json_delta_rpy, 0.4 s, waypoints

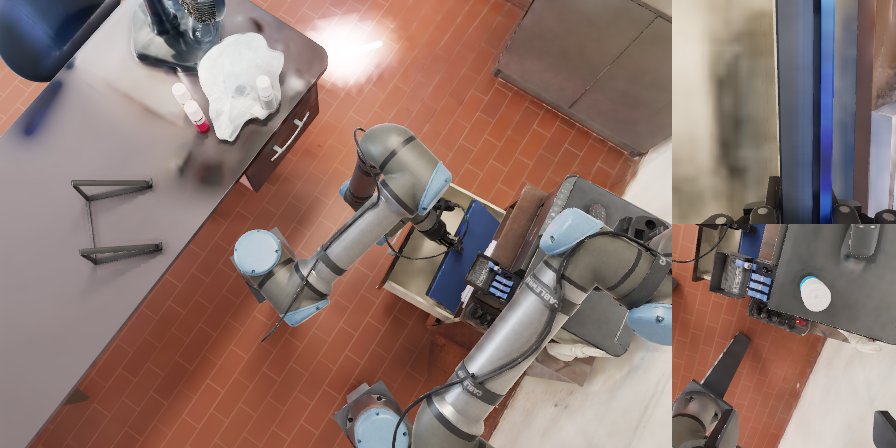R 492 -244 1112, -13 -11 -99, 67 -74 0, 87. L 532 -8 427, 33 -69 -65, 28 -58 76, 26. Camera 32 -33 2105, 13 19 -97, 82 -57 0

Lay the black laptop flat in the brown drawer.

{"right": {"position": {"x": 0.1, "y": -0.1, "z": -0.1}}, "left": {"position": {"x": 3.6, "y": -6.0, "z": -9.1}, "rotation": {"roll": 0.1, "pitch": -0.2, "yaw": 0.1}, "grip": 0.00}}
